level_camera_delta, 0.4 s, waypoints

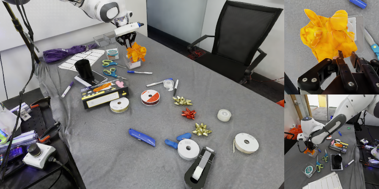R -116 492 1002, 12 98 15, -96 16 -25, 23. Camera 624, -4 68 74, 100 6 0

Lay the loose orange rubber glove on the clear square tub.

R485506496500500499477
